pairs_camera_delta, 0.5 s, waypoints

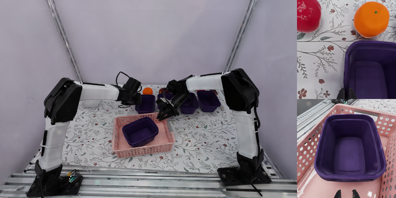R 59 101 708, -71 70 -1, -52 -52 67, 12. L -80 10 869, 17 12 98, 98 -10 -16, 4. Camera 638, -2 -78 -63

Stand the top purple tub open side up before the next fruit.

R: grip=-1 | L: position x=+0 y=-1 z=+1 rotation rx=+0.6 ry=+0.2 rz=-0.2 grip=+33
